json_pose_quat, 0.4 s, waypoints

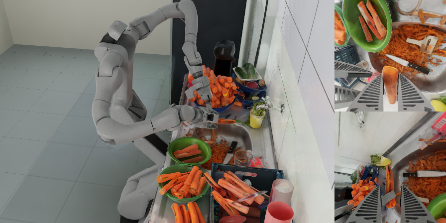R 259 -97 293, 45 69 -56, -3 -62 -78, 53. L 248 -44 259, 43 -40 -81, -1 89 -45, 37. Base. Camera 288 -1573 1344, -16 81 -56, 98 19 0
{"right": {"position": [0.259, -0.097, 0.293], "rotation": [0.420, -0.877, 0.113, -0.204], "gripper": 0.053}, "left": {"position": [0.248, -0.044, 0.259], "rotation": [0.213, -0.056, 0.949, -0.226], "gripper": 0.037}, "base": [0.000, 0.000, 0.000]}

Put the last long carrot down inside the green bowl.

{"right": {"position": [0.264, -0.085, 0.274], "rotation": [0.447, -0.872, 0.102, -0.171]}, "left": {"position": [0.248, -0.045, 0.260], "rotation": [0.214, -0.056, 0.949, -0.226], "gripper": 0.000}}
